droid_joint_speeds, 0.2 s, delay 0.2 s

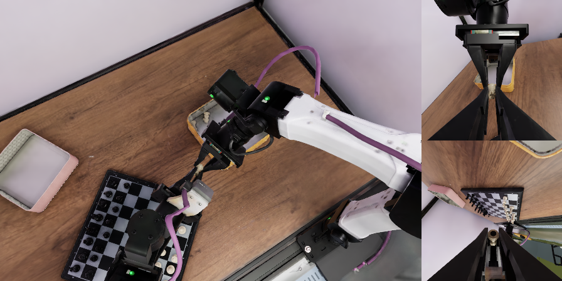R joints 19 94 72 -49 -42 86, 293 -81 157, -1 71 -71, -87 -36 -34, 16. L joints -48 91 40 35 13 24, 279 -58 168, 47 -84 -28, -86 -37 -35, 10. Camera 152 -9 750, 29 -19 -94, -52 -86 2

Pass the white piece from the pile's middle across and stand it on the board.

[0.00, 0.00, 0.00, 0.00, 0.00, 0.00, 0.63, 0.00, -0.01, 0.00, -0.05, 0.01, -0.01, 0.95]
